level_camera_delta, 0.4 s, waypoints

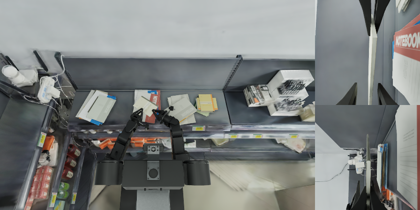R 2 1124 599, -82 0 58, 0 100 -1, 3. L -80 1119 598, 45 0 89, -1 100 1, 26. Camera 1238, 2 87 50, 100 -3 0

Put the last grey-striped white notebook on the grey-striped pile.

R501498499500500500497 L491499486500500500504
